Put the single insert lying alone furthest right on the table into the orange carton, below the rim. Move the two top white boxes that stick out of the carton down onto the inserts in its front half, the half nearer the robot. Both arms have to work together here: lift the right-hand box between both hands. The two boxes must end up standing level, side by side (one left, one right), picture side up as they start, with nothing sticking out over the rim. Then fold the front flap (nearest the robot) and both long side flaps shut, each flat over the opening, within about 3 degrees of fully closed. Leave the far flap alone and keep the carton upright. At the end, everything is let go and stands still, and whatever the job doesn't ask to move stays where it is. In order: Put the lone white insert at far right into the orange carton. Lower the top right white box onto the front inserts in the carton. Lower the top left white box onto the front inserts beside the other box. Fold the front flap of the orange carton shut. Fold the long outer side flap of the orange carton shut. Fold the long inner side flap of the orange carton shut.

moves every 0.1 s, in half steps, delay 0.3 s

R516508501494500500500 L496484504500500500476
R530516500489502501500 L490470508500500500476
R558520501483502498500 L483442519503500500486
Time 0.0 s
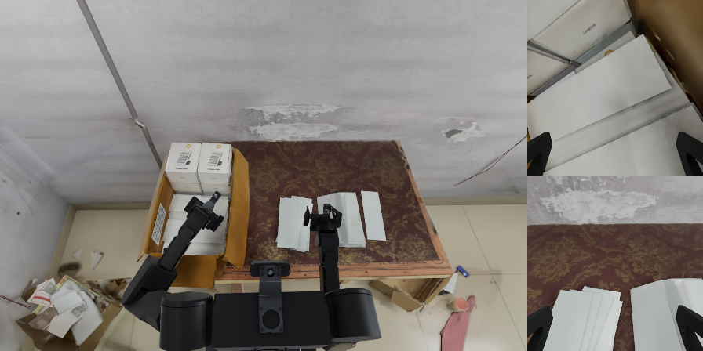C557 R561775395499534594600500501100e574790279 L446778391501582558582533452099e396763306

R578524506477504498500 L472424525e462440539
R585522510480506495500 L465420527506496503500e455428538
R578520512480506498500 L467426524503498508500
R580528507476504500500 L484436521
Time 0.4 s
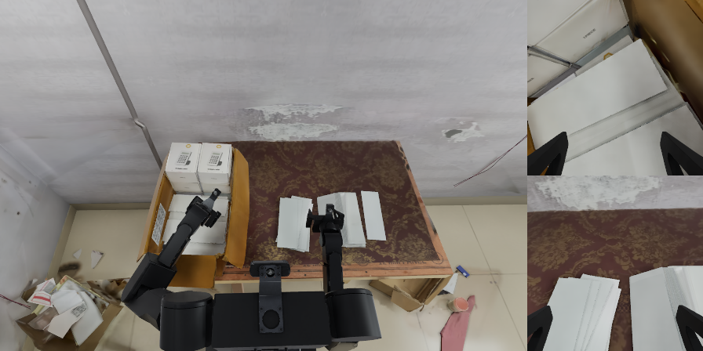C557 R568780394498546589600501501100e579789280 L446771392504583556583528451074e394759310

R588526510477504498500 L486436525500498500500e476438538
R567514509487506496500 L484456521e472436525
R563516508484506497500 L473466527495492506500
R563524505479504500500 L480478531486488501500
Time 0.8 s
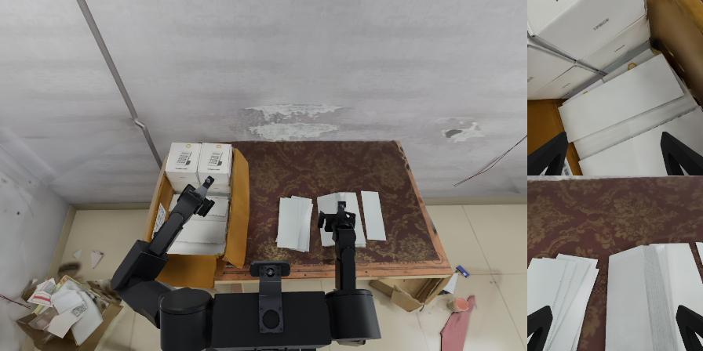C557 R581786395499560580600502500100e587786283 L443758397504583556583529452074e389748317

R588524510477504498500 L482466543489486501500
R567512509486504498500 L477470531494490503500e482418532
R564516507484506499500 L477484528490486502500e490428529
R565524505479504500500 L480492534482482502500
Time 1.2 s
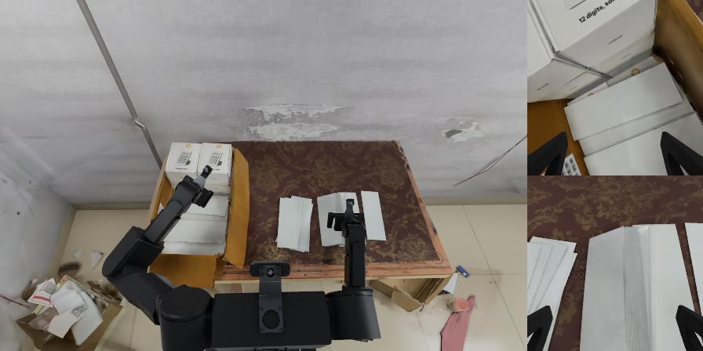C557 R591791395500571571600501499100e594783286 L441751402501586551585526455074e386735324

R590526508476506497500 L484476548482480499500
R568512508486506498500 L488478537490486499500
R563514505484506499500 L492484536492488500500
R565524502479504502500 L495492536484486497500e520438537
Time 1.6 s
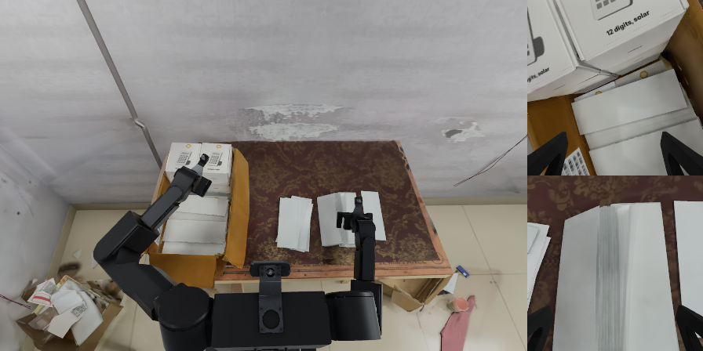C557 R602796395501580560600500498100e601779290 L438747408498591542590520462074e385721331

R587524508476506500500 L494478548483482498500e529418548
R564514507484504499500e546462523 L488472540493486502500
R557520506483504501500e544462523 L489484536489486501500
R562534500476500497500 L493494537481484497500
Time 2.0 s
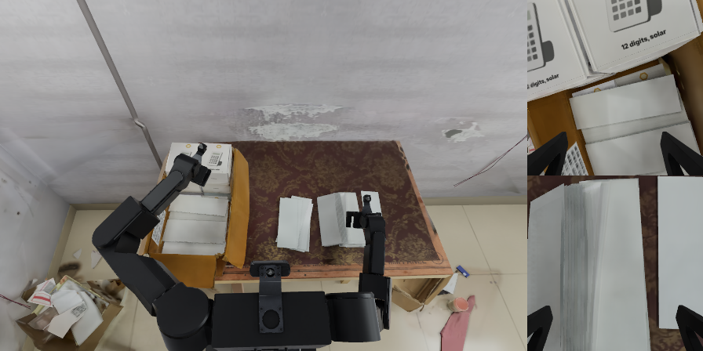C557 R613800396502588548600500496100e608774294 L437743414497594533594514468074e388710338

R577538505472504499500 L493478553481480497500
R553522505482504499500 L491470540493486499500e530434527
R544532502483504501500 L483478536490484502500
R541548497477500501500e524462536 L485488535483484501500
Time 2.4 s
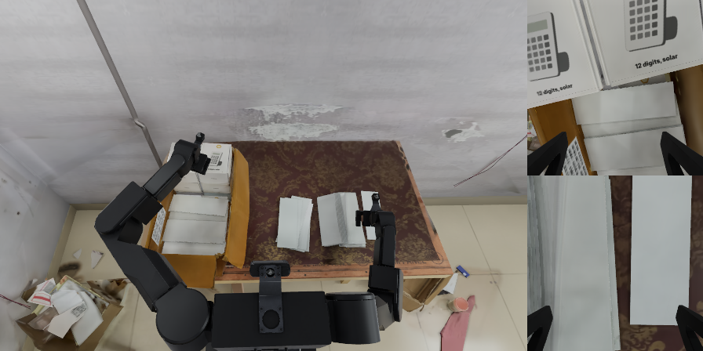C557 R622805396502593538600500495100e614768299 L437741420498597524596509474074e393701344

R552550499476504500500e526456545 L492482547484482497500
R551528498483504498500 L492478536492486500500e547446526
R532524497489502501500 L483478533493486502500
R523524499490500499500 L483484531489486501500
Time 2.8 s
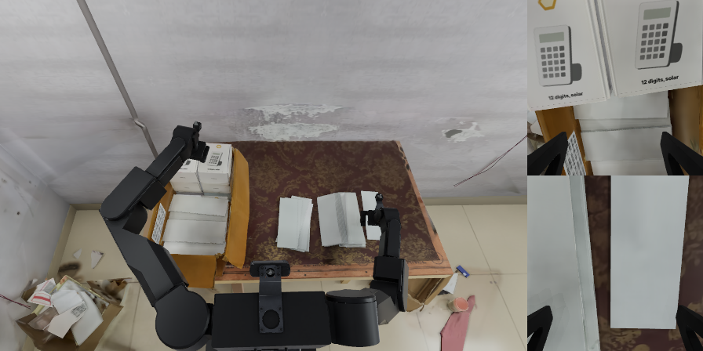C557 R630813396501597523600500495100e617763306 L437737428499599514599503483074e401690350

R523518499490502499500 L493488531490486499500
R521510500493502499500 L489484527493488505500
R518508501494502497500 L490484520494490500500e546464515
R517508499 L487488518496492504500
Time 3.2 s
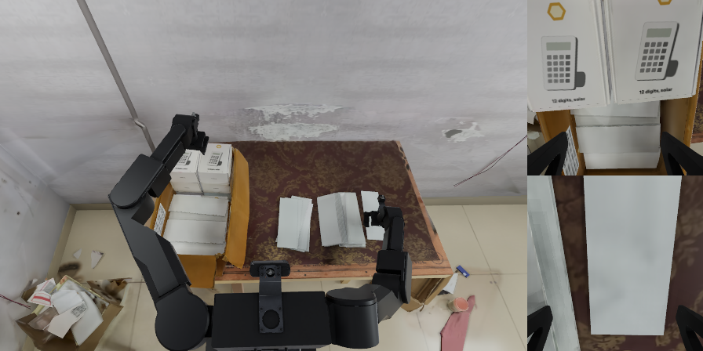C557 R633817396500598517600501494100e619759311 L435734432500600508599501490074e409683354

R513500501 L488488516496494504500
R510498501e512484505 L494490516496494502500
R509496502e513482504 L492488517496492502500
R513494501 L491484516499492501500
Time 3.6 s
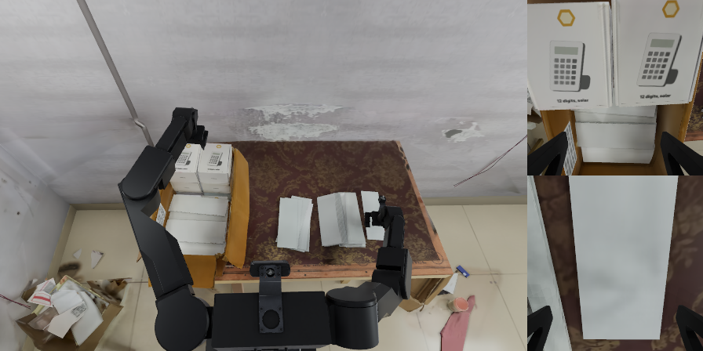C557 R635820396500599514600501494100e619758313 L435732436500600503600500495074e417677357

R513490504 L489488512499494504500
R512492505 L493494505e514492502
R510492504 L493496502
R507498498 L499494501
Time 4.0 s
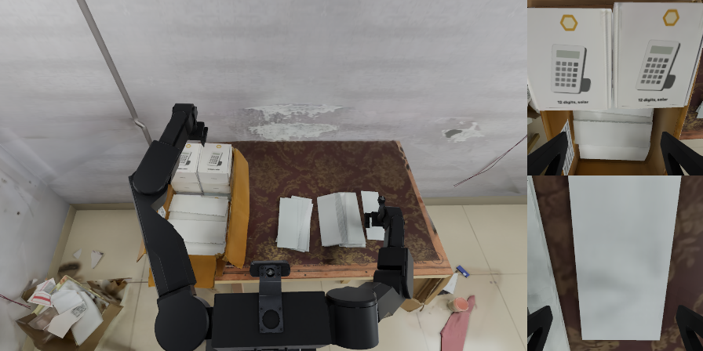C557 R635820396501599514600500495100e620756313 L435731438502600500600498498074e424675359

L499494501
L499496501
hold
hold
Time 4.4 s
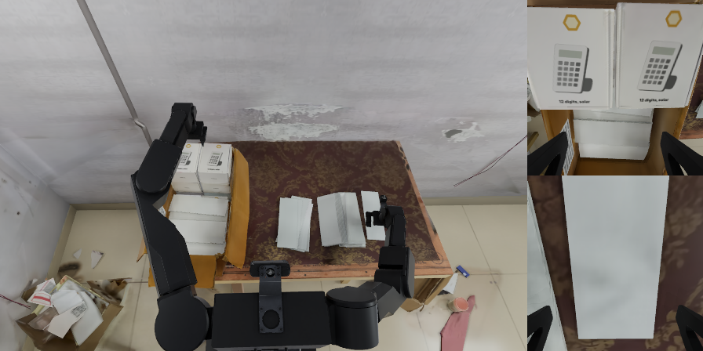C557 R636819396502599514600499494100e620756314 L434731438501600500600499499074e426674360

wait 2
R500506497
R500512494
R500520492
R499526489
R499530486
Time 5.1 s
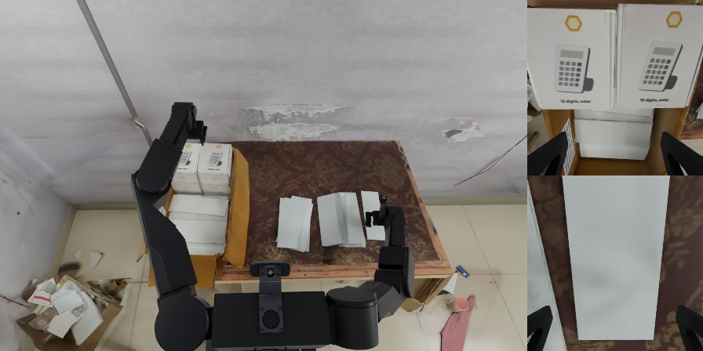C557 R636819397502599515600499494100e620756314 L434730439500600500600500499074e426674360

R495524487
R492524488
R492526490
R492532488
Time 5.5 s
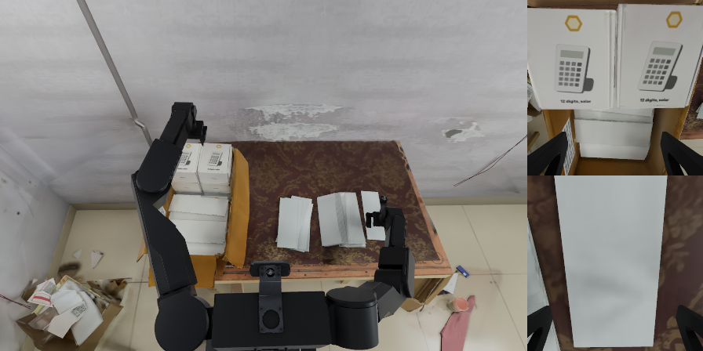C557 R637822396502599516600499493100e620756314 L434730439500600500600500499074e426674360

R491526489
R487522494
R487522496
R486520495
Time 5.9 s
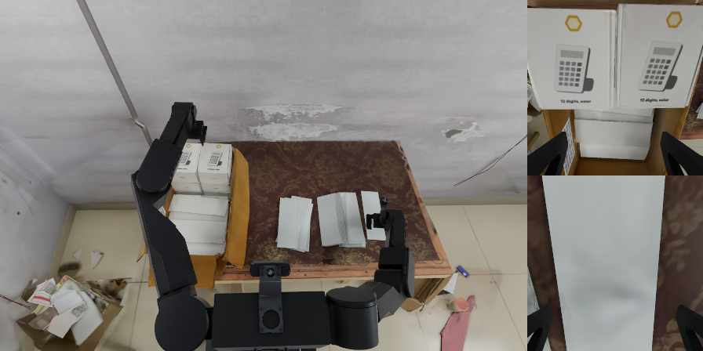C557 R638824395502599515600499493100e620756314 L434730439500600500600500499074e426674360

R484516497
R482512499
R480512501
R480512501
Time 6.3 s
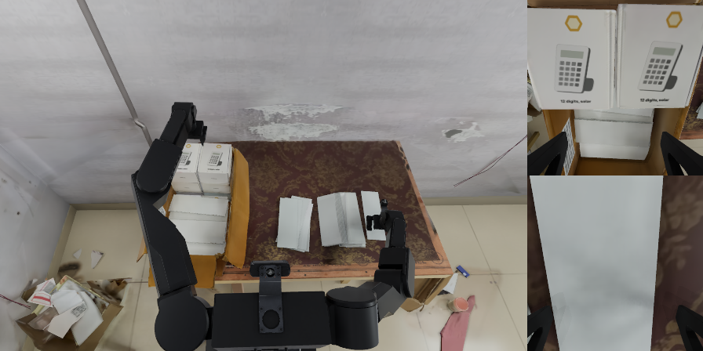C557 R639825395503599515600499492100e620756314 L434730439500600500600500499074e426674360

R482512502
R486510501
R491506498
hold
hold
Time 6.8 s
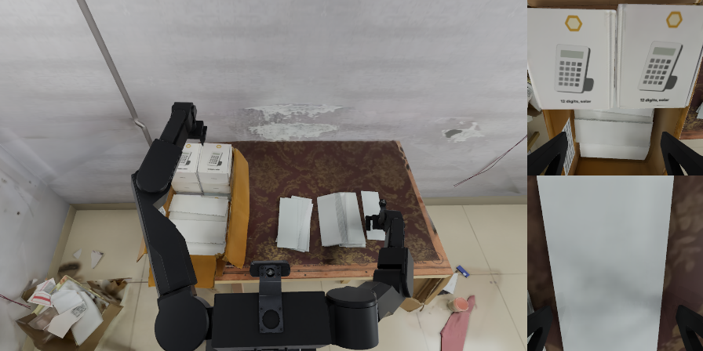C557 R637826395501599514600500493100e620756314 L434730439500600500600500499074e426674360

R497506500
R494512500
R494516500
R499516499
R500514497
R498514496
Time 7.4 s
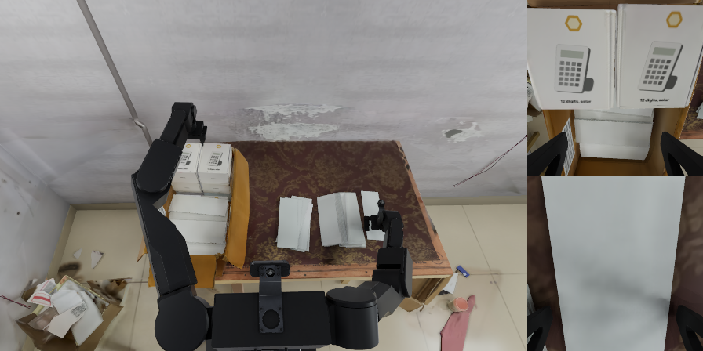C557 R636828395502599515600499494100e619757314 L434730439500600500600500499074e426674360

R497514494
R498514493
R498514493
R498514493
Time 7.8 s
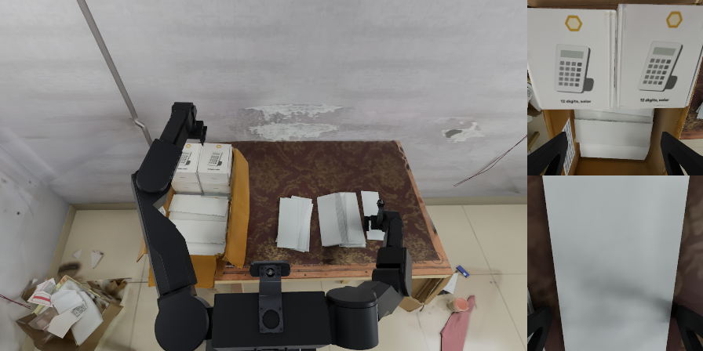C557 R637828395501599515600500494100e619757315 L434730439500600500600500499074e426674360

R497512494
R498512493
R497512494
R497512494
R497512494
R497512494
R497512494
R497512494496500502479
R497512494497500503479
R498512493496502502489
R498512493496502502494
R498512493499500501494
R495512493499500501494
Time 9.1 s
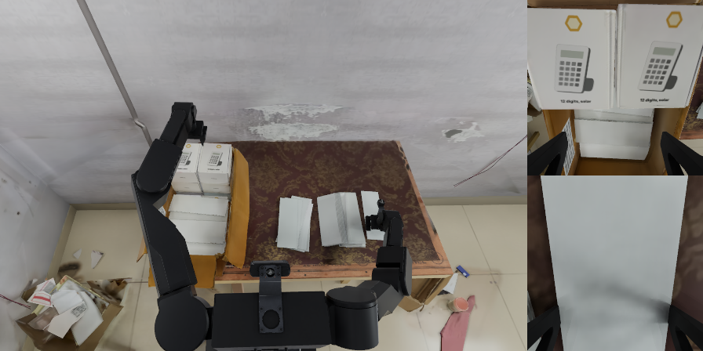C557 R637828396501599515600500494085e619756315 L434730439500600500600500499074e426674360

R497512492497500500504
R497512492
R498504493
R500496492
R504476493
R508456494
R507430493506500500500
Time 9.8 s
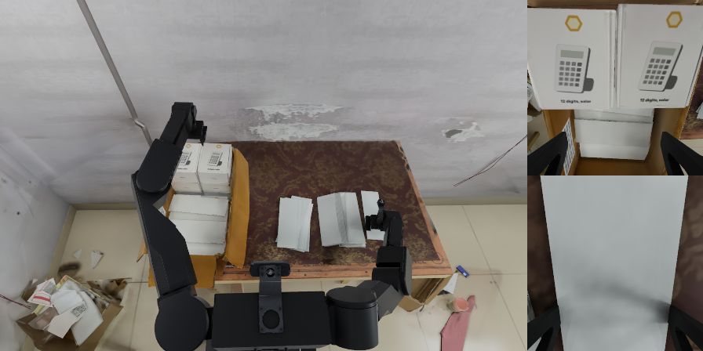C557 R637828396501599514600500494085e619756315 L434730439500600500600500499074e426674360

R510404495513502498500
R508388494515500495500
R497384497517498496500
R496406502515498495500
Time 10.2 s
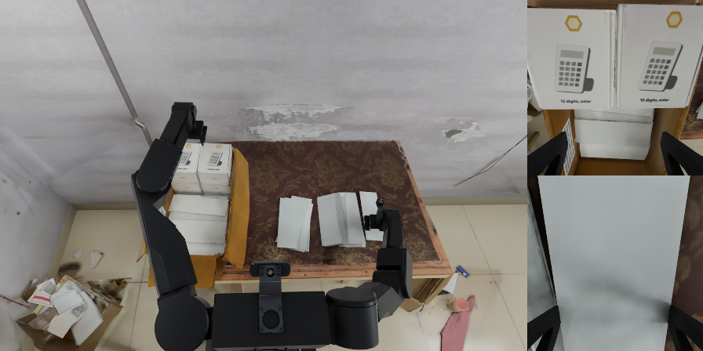C557 R634820393499599512600501494085e620757311 L434730439500600500600500499074e426674360

R504428501513498495500e534470474
R510456498507500495500e532468483
R524474492501498490500
R511488494
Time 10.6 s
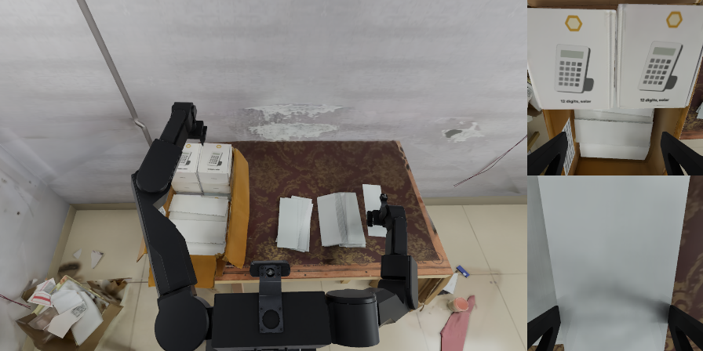C557 R630806393497598520600504493085e623757305 L434730439500600500600500499074e426674360

R508492494
R508490494
R508490497
R511490497
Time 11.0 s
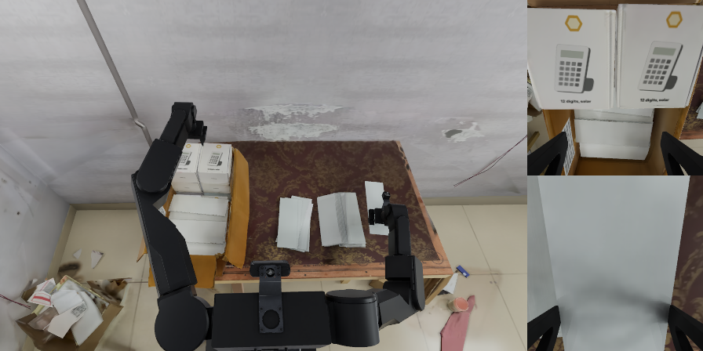C557 R632803393500598520600502493085e626754304 L434730439500600500600500499074e426674360

R510492498
R504496498
hold
hold
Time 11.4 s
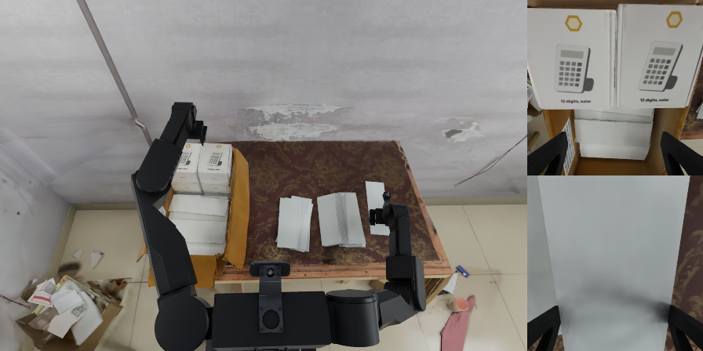C557 R633802392501598520600500493085e626754303 L434730439500600500600500499074e426674360

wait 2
R486492498500496500500
R470486497501492501500
R447478495504484501500
R430474493504482501500e516482488
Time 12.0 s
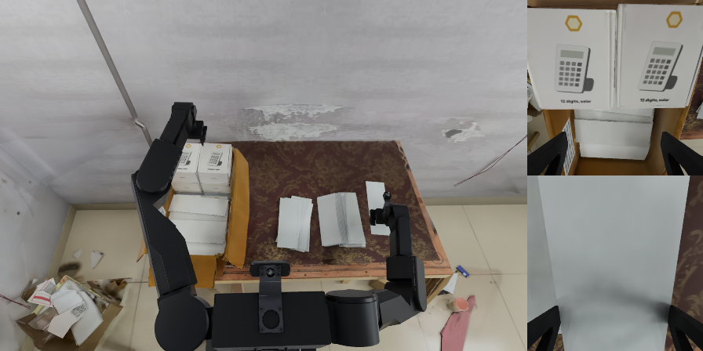C557 R632802392501598520600500494085e627754303 L434730439500600500600500499074e426674360

R427474494504482501500e521474492
R434472489501478496500
R429472492503480500500
R419474491503478503500
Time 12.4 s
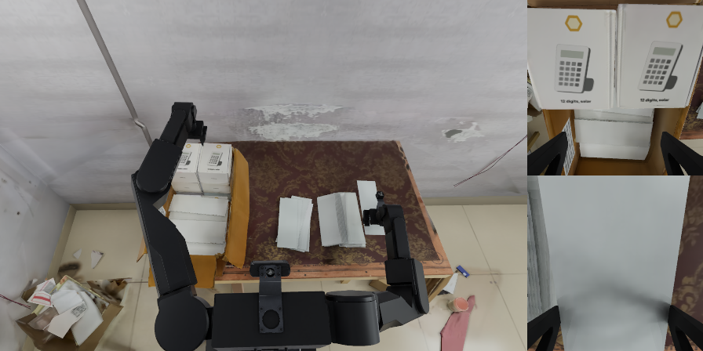C557 R621798390498598521600501504085e628753301 L434730439500600500600500499074e426674360

R439484496503484503500e516472506
R439484496503486503500e520464510
R444476490501482496500
R427456504509480502500
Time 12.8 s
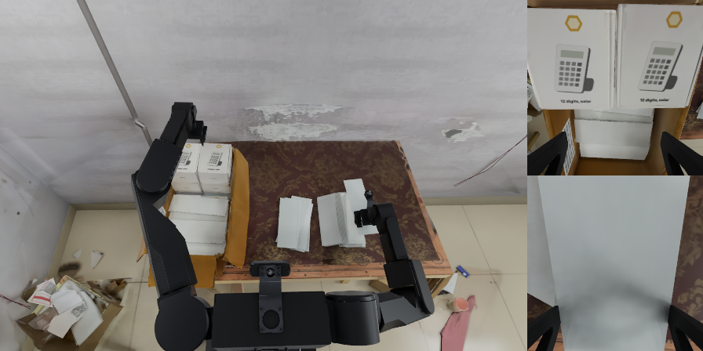C557 R608793389493597523599503515085e630750300 L434730439500600500600500499074e426674360

R438464509507484504500e510474522
R438468509506484503500e510468528
R443462503506482497500
R427456504507480501500
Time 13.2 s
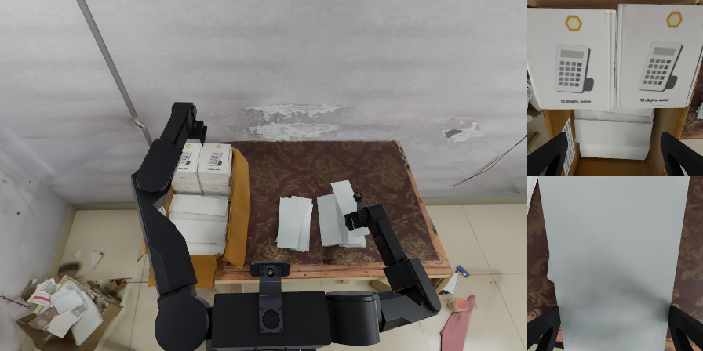C557 R597791386491597522597503525085e632746302 L434730439500600500600500499074e426674360

R441470506506484503500e503478527
R435470509507486504500e503474535
R435464500504482501500
R428456499507480501500
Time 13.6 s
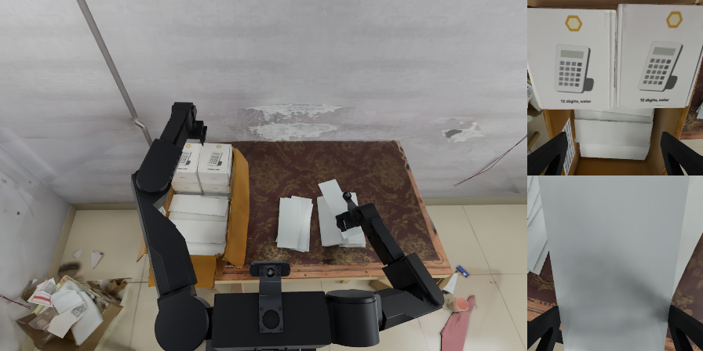C557 R587787384489597522593502536085e633742305 L434730439500600500600500499074e426674360

R444468506507486504500
R432470506506484505500e493480540
R422468502504482504500e493474550
R418456501507476501500
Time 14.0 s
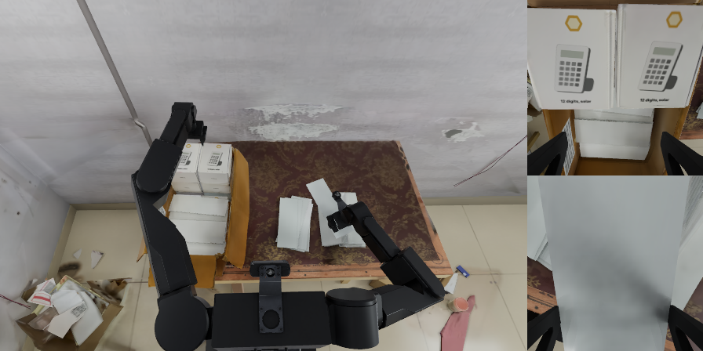C557 R578782382488597522590501545085e633739310 L434730439500600500600500499074e426674360

R446466503507484501500
R436474502504484504500
R422468502506482505500e481482553
R407458505509478505500e475474566
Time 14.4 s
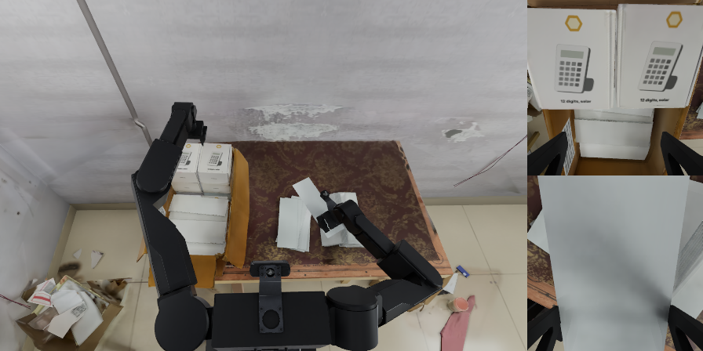C557 R567778381485596522584502554085e631736317 L434730439500600500600500499074e426674360

R436464502507482501500
R433470499504484504500
R425470497504482504500e470486554
R407458502509478505500e462476568
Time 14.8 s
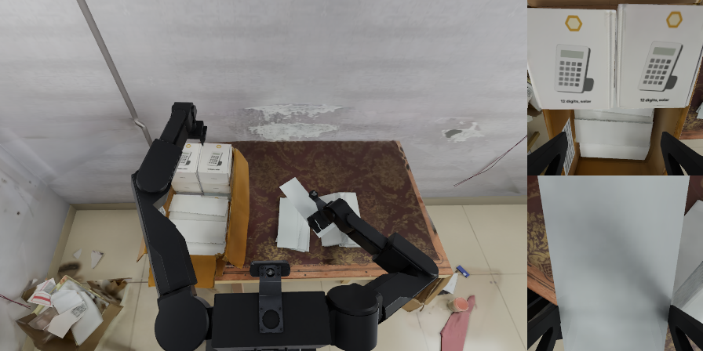C557 R556773380482596522578501562085e628734325 L434730439500600500600500499074e426674360

R435462503507482504500
R433470499504482504500
R427470494503482503500e463478556
R408458497507476504500e451468572
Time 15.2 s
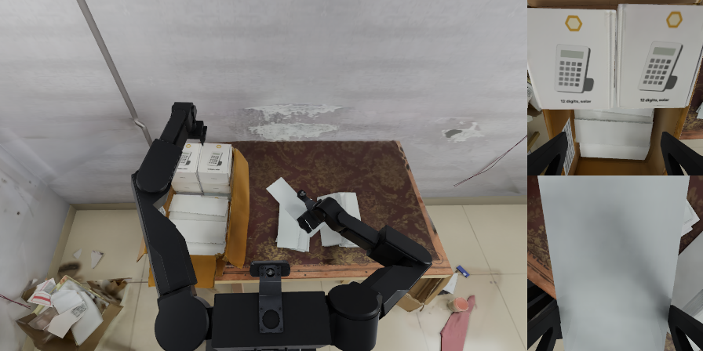C557 R544769379478595522572500569085e624731333 L434730439500600500600500499074e426674360

R435460503509482502500
R436472499503484503500
R427476491500482503500e453472555
R408468492502478504500e440460569
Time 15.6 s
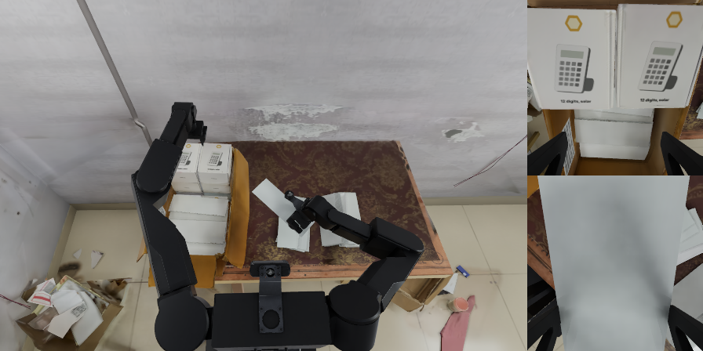C557 R533765378475595521564500577085e618728341 L434730439500600500600500499074e426674360

R441468503507484501500
R438482497501484501500
R430492491496484499500e444472549
R407488486496478502500e425462562
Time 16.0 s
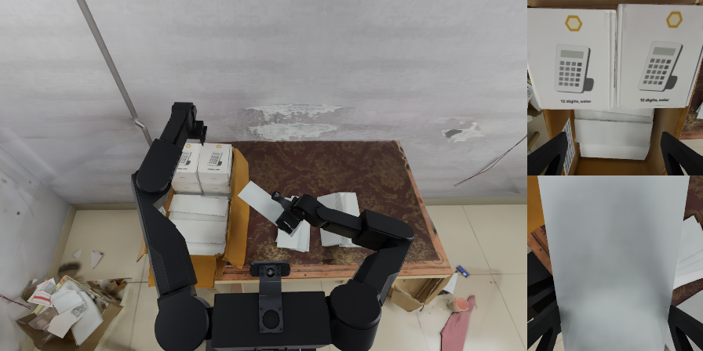C557 R523762375473595517557501582085e611725349 L434730439500600500600500499074e426674360

R439480504503486500500
R445490501499490499500
R433498493494486497500e435468541
R410494489494480500500e417460549
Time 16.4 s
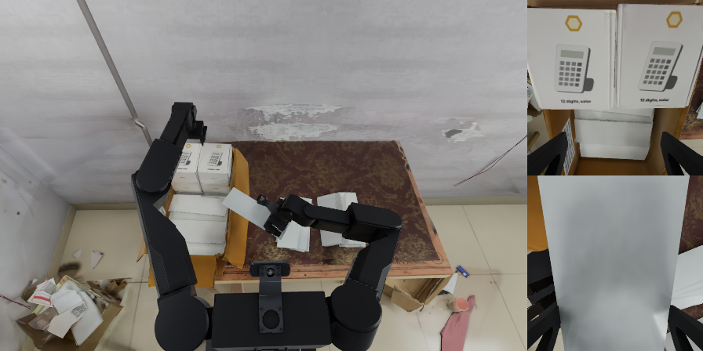C557 R510761371470595511546504589085e601721357 L434730439500600500600500499074e426674360

R439486504501488499500
R442490501497490500500
R433498493496486499500e432464530
R413496489494482500500e413456537
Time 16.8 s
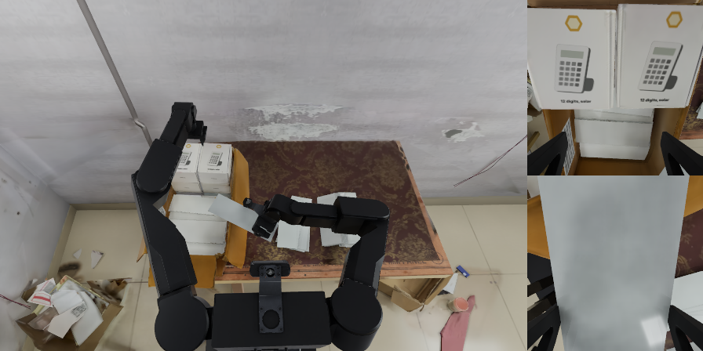C557 R498761368470595503537509592085e591717363 L434730439500600500600500499074e426674360

R442488501501486496500
R442490504499490499500
R432496495496486499500
R412496487494482500500e408468522
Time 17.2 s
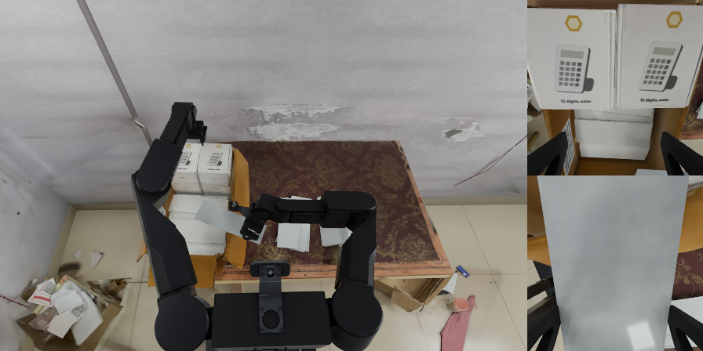C557 R487762365470595495528514595085e579713368 L434730439500600500600500499074e426674360

R436494493497488500500e430458518
R445492507503490497500
R434492502499488499500
R412498487494484497500
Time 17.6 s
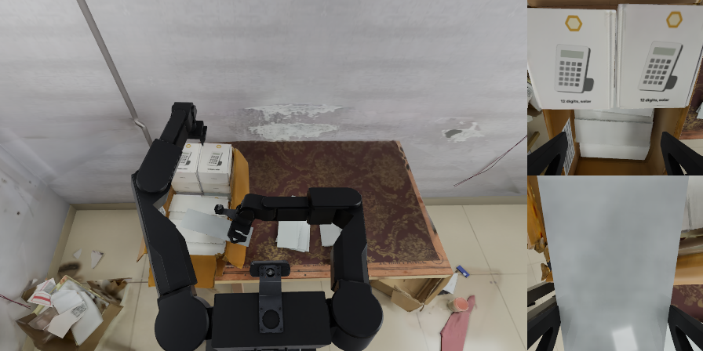C557 R475763361471595486518519596085e568712370 L434730439500600500600500499074e426674360

R436496490496488499500e428474505
R445510498497492497500e434476502
R444520506503488494500
R433516499500488497500
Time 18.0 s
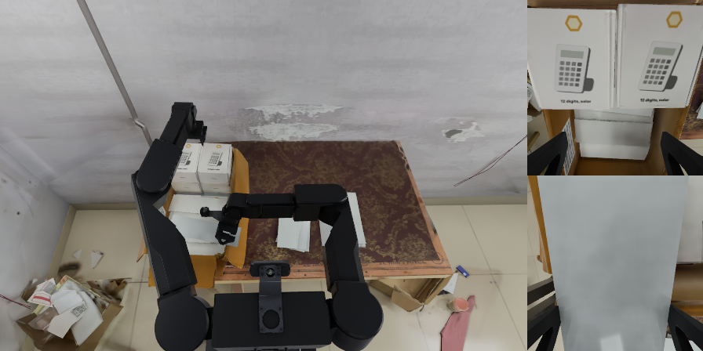C557 R463763358472594479509525597085e556709371 L434730439500600500600500499074e426674360

R444534493500490494500
R463558499500496492500
R473558497498498493500
R477558493500496494500
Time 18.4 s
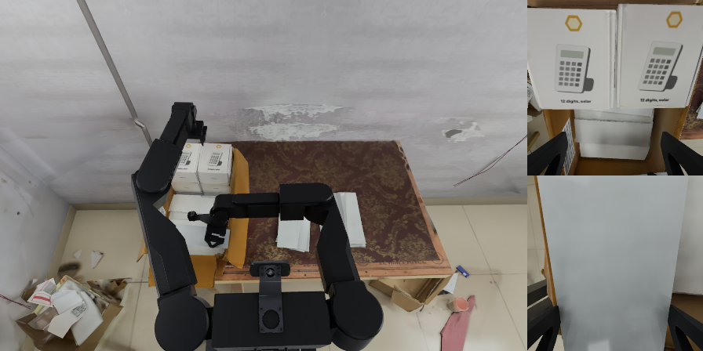C557 R455767358476594477502524597085e545709371 L434730439500600500600500499074e426674360

R483556498503498494500e463514490
R490558496501500493500e466516490
R494548495500498494500
R491536495
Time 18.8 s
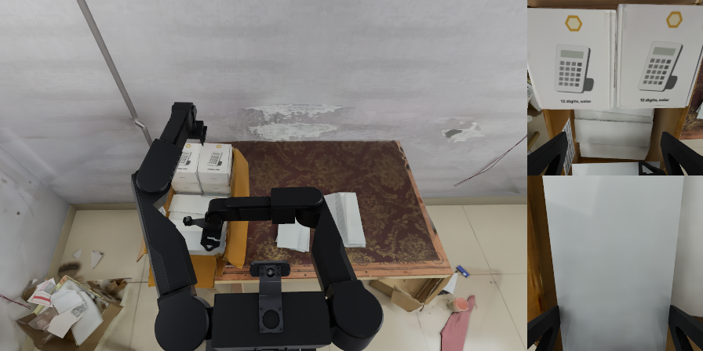C557 R452778358480595476501525597085e539713370 L434730439500600500600500499074e426674360

R491536495500498494500
R491530495
R491526495
R493518496
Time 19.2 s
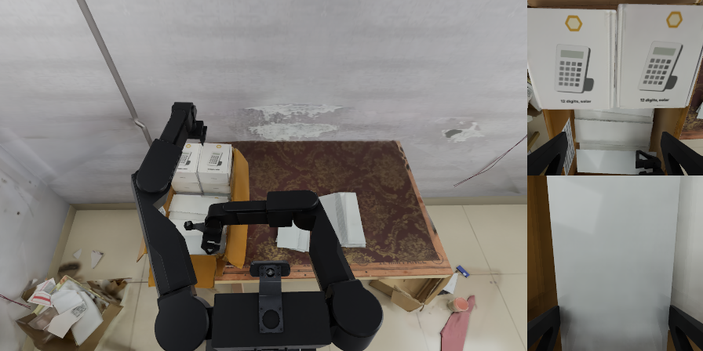C557 R452785357482595475501526597085e536716369 L434730439500600500600500499074e426674360

R491516495
R491516495
R493520493501498496500
R493518493
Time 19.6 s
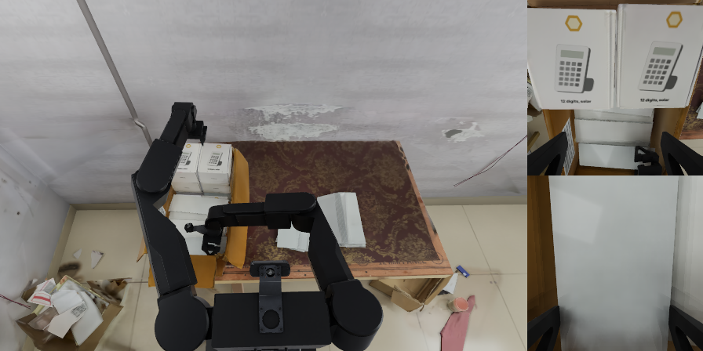C557 R452789357483595475501526597085e535718368 L434730439500600500600500499074e426674360

R493516493
R493510493
R494508495
R494508495
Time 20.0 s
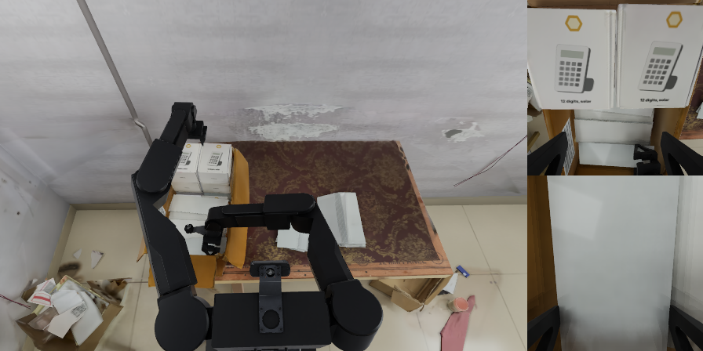C557 R452791357483595475501525597085e534718368 L434730439500600500600500499074e426674360

R493508496
R494508495
R494504495
R494500497
R494500497
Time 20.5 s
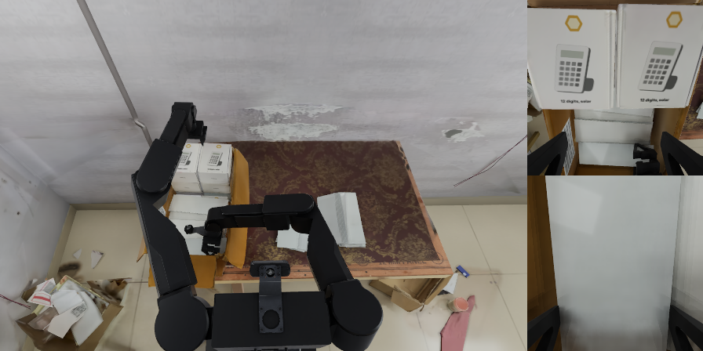C557 R452792357484596475501525597085e533719367 L434730439500600500600500499074e426674360

hold
hold
hold
hold
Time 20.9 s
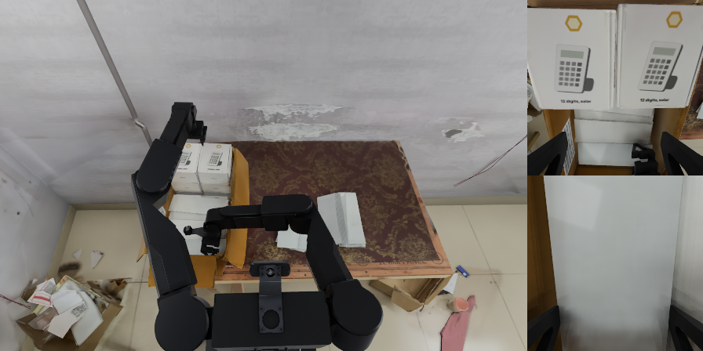C557 R451792356485596475501525597085e533719367 L434730439500600500600500499074e426674360

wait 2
R500496503501500501514
R500496503501500501509
R500480506502502504505
R500466508502504507500
R501448514508508515500
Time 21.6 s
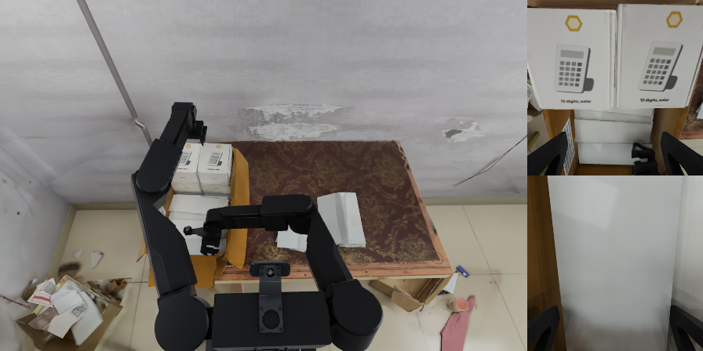C557 R451792357485596476501525597095e533719367 L434730439500600500600500499074e426674360

R501428525514510523500 Le506490500
R506424527517510529500e570490515 L501500501e507490498
R507430525520514532500e573502512 L497498503503500506500
R511440512514514535500 L512508519513500501500
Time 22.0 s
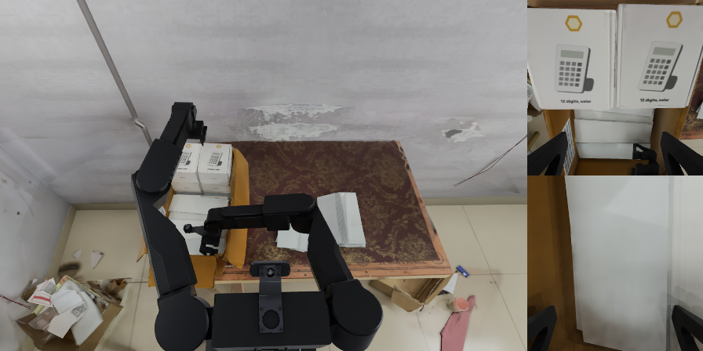C557 R450787358476595481505521598093e537718368 L434731438502600499600498499074e426674360

R514452499513512533500 L520522529518502498500
R518458501511514532500 L534538537522504496500
R523460502510512531500 L545552543527504497500
R521468500505510521500 L542560528515504498500
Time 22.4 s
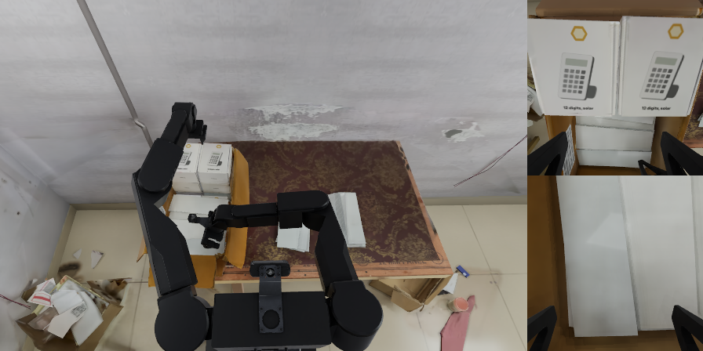C557 R450776364455589499513508599093e548718370 L433730443499600509600501500074e427674360

R523468502507510519500 L544566526513504498500
R519462506511512526500 L542560540522502496500
R524470503507512522500e549528491 L537552531517502496500
R529472507505512521500e550532489 L533558530517502499500
